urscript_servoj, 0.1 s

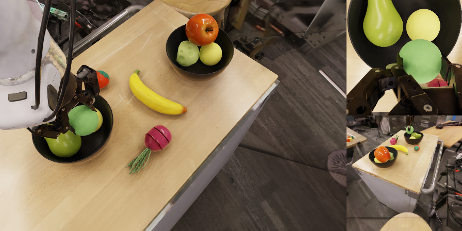R joints -9 16 -7 -105 7 120 -24, 600 -143 107, 0 7 -100, -8 99 7, 50. Camera 879 -195 553, -30 35 -89, 76 65 0
servoj([-0.1550, 0.2729, -0.1155, -1.8413, 0.1213, 2.0922, -0.4228])
rq_move(110)

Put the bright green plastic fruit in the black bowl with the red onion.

servoj([-0.1766, 0.3359, -0.1068, -1.8623, 0.1587, 2.1964, -0.5193])
rq_move(227)
